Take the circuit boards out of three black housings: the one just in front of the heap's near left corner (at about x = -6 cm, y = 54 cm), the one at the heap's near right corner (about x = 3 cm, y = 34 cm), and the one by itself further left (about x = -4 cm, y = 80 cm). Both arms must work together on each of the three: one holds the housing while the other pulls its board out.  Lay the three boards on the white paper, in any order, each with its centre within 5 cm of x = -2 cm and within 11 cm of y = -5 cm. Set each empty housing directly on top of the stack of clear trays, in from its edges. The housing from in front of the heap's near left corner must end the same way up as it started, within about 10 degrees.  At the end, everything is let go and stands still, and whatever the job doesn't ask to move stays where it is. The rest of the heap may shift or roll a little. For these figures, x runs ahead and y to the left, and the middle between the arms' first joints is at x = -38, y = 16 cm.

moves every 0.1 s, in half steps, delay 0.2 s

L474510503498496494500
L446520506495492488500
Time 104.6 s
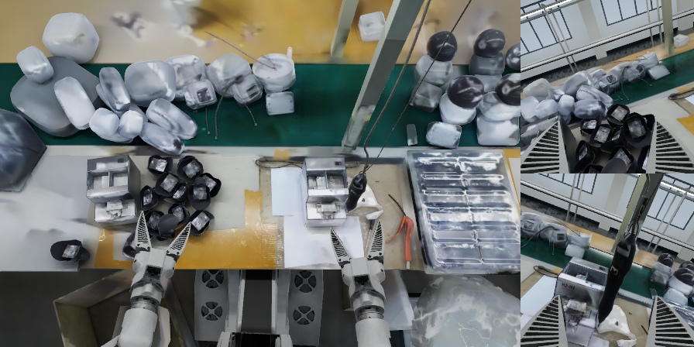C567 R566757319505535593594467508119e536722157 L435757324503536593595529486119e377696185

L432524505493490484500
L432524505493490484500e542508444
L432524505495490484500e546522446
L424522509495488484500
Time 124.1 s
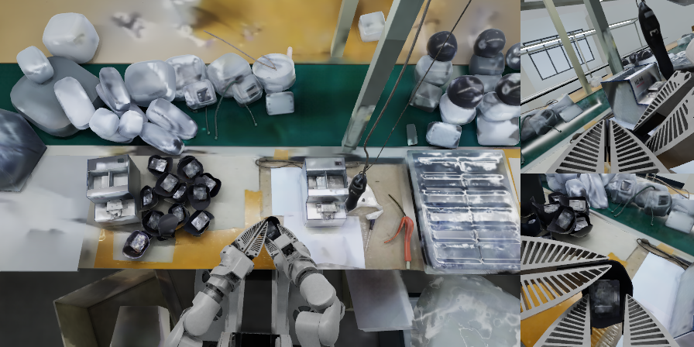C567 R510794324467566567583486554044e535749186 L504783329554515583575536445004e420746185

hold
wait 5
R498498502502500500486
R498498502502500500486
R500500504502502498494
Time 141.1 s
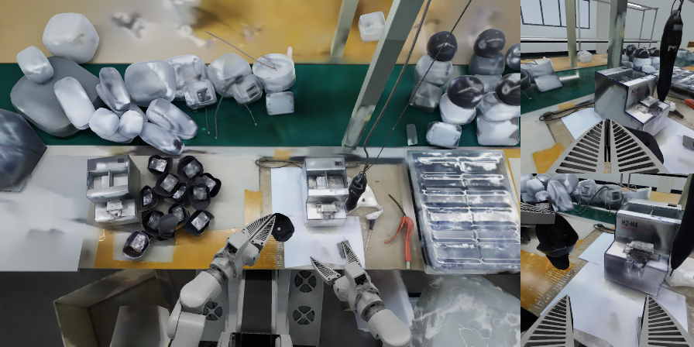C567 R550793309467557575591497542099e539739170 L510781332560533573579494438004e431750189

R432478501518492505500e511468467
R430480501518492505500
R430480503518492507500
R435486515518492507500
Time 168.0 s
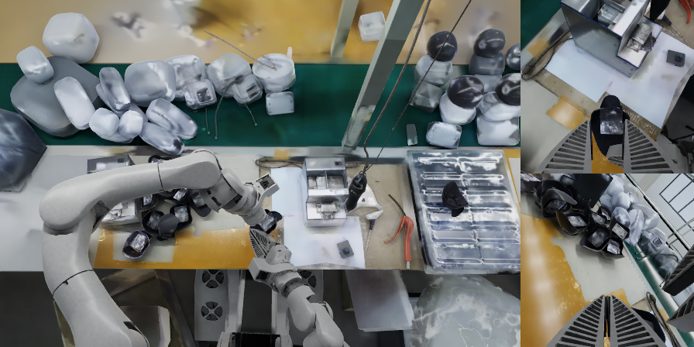C567 R494793324457550575543438566004e582749193 L504777333528595514556496417043e408669303

R504496504 L496522496
R504496504 L496520496
R502498504 L494520498
L492520500
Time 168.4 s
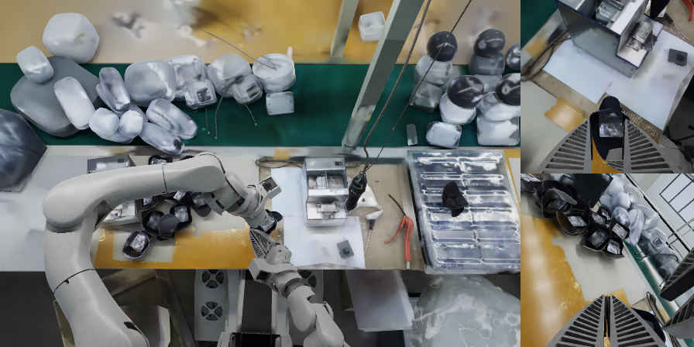C567 R495793324457550575543438565004e582749193 L505779332527595514555497417043e409669304

L492518498
L492518498e508490502
L492516498e508488502
L496506504
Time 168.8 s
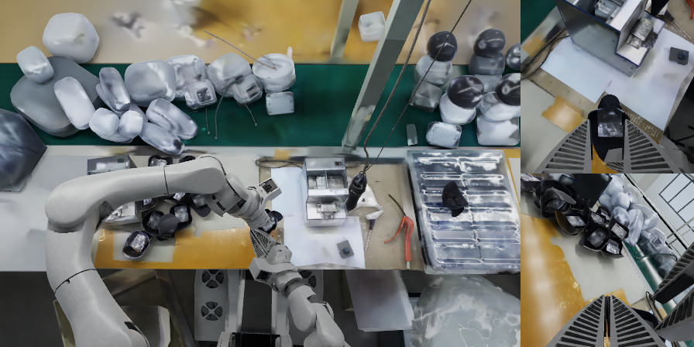C567 R495793325457550576543438565004e582749193 L505782332527595514556496417043e410670304

L494504504
L492506502
L492506502
L492506502
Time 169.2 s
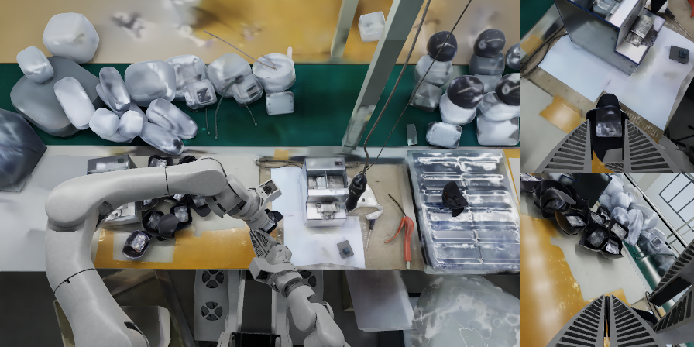C567 R495792325457550576544438565004e582749193 L506783332527595514556496417043e410670304

L496502502
hold
hold
hold
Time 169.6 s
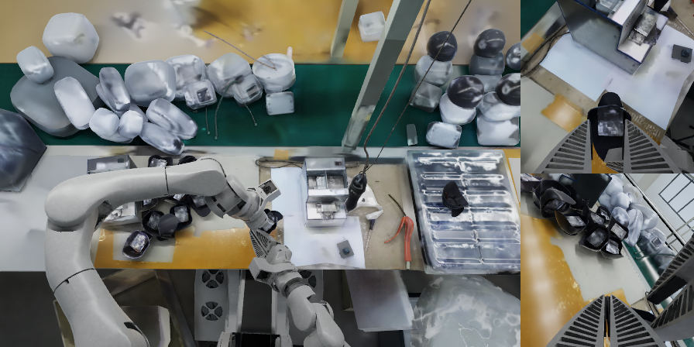C567 R495792325457550576544438565004e582749193 L505783332526595514556497417043e410669304

hold
L502514496496502500500
L502526494492504498500
L500530494492506498500
L500520494
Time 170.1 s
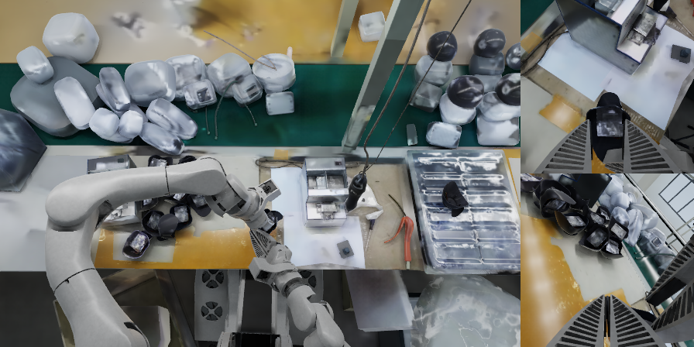C567 R495792325457550576544438565004e582749193 L505785332527596512556495417043e411669305

L500516498
L502516502
L502512500
L504510500
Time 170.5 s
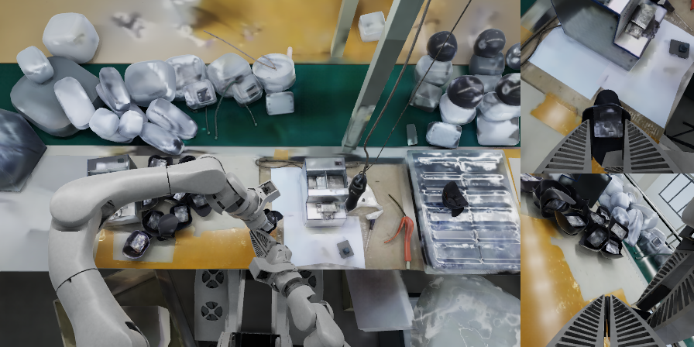C567 R495792325457550576544438565004e582749193 L505788331528596509554492416043e411672305

L504510502
L504510502
L504512502
L504512502
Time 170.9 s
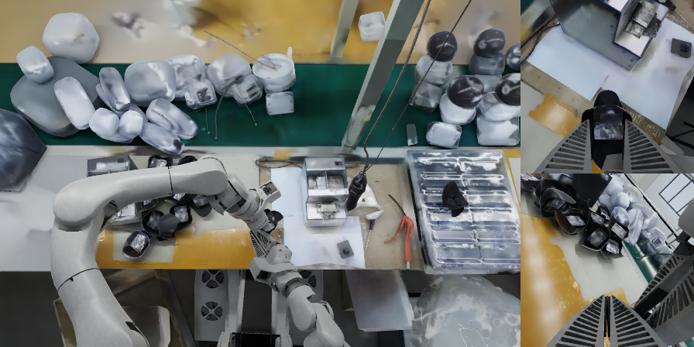C567 R495793325457550576544438565004e582749193 L506790331528596509554493416043e412673306

L506512500
L504508498
L504506498
R498496500 L502504498
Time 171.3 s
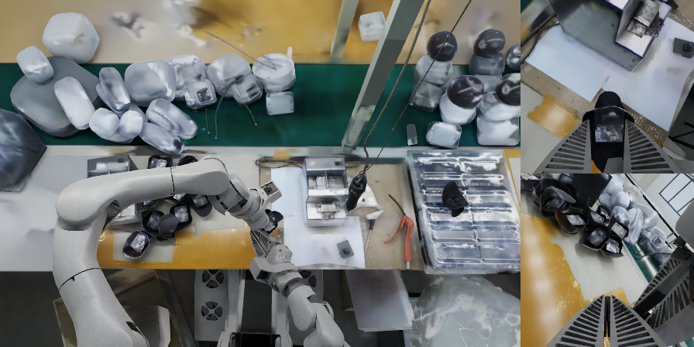C567 R495793325458550576544438565004e582749193 L507791332527596509554493416043e413674306

R498496500 L502504498
R498496500 L502504498
R498496500 L502504498
R498496500 L502504498
R498496500 L502504498
R498496500 L502502498500500500487
R498496500 L502502498500500500487
L500504500500500500494
L500504500500500500495
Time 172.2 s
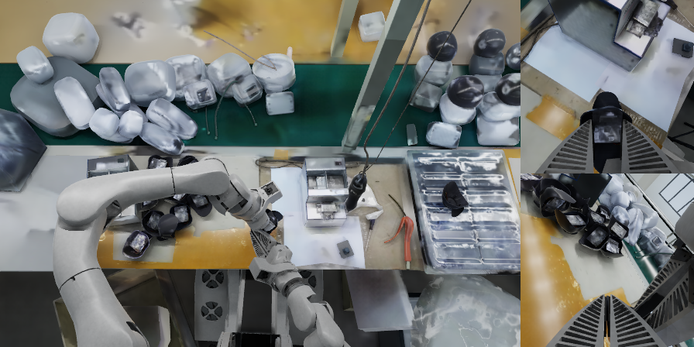C567 R495793325458550576544438565004e582749193 L507791332528596509554492416037e413674306

L500504500500500500495
L500504500500500500505
L498492500
L498482500
L496444502
R502504500 L498410506
R504506500 L497436512
R504506500 L496478510
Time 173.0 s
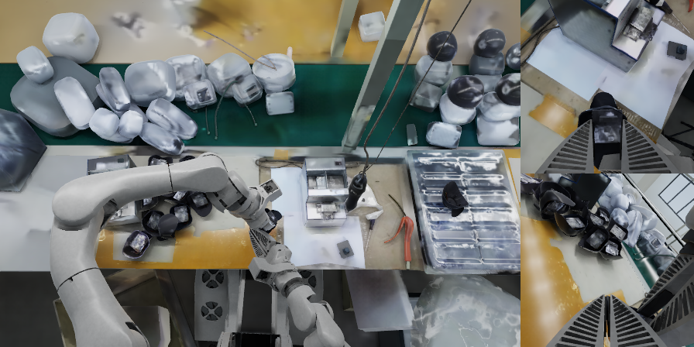C567 R494792325457549576544438565004e582749193 L507785331528596508554491416036e412671305

R504504500 L496498502
R502504498
R502504498
hold
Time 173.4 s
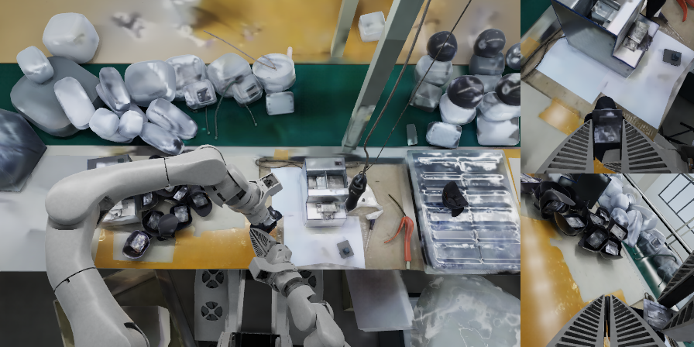C567 R495792325457549576544438565004e583748192 L506779332528596509554492416036e412666305

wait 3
R523488483502506500497
R545476468504510502497
R548474458504510502497
R548480458502510502497
R557482465502512502497
R555482472502512504497 Le506486500
